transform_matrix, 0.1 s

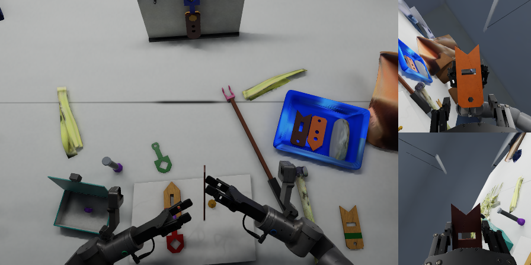R 527 -4 226, 44 86 26, 50 1 -87, 47. L 472 53 192, 44 -86 25, -50 -1 87, 61. Camera 451 8 864, 30 3 -95, 2 -100 -2
right matrix: 0.749 0.499 0.435 0.527 -0.505 0.005 0.863 -0.004 0.429 -0.866 0.256 0.226; gripper: 0.047
left matrix: 0.747 -0.495 0.443 0.472 0.507 -0.007 -0.862 0.053 0.430 0.869 0.246 0.192; gripper: 0.061

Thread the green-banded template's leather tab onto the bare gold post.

right matrix: 0.748 0.501 0.435 0.527 -0.504 0.004 0.864 -0.005 0.431 -0.865 0.255 0.226; gripper: 0.004
left matrix: 0.743 -0.498 0.446 0.474 0.510 -0.009 -0.860 0.053 0.433 0.867 0.247 0.194; gripper: 0.062
